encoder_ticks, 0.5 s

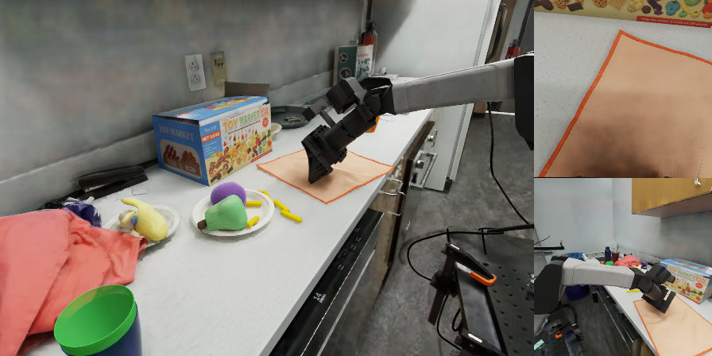R joints -24 127 111 -30 -13 -13, 533 -202 14, 71 -7 -70, -9 -100 0, 73. Camera 371 471 358, 37 -81 -46, -92 -40 -4
1779,3498,3312,1712,1898,1900,73

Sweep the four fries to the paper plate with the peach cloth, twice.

1866,3504,3305,1704,1975,1982,74
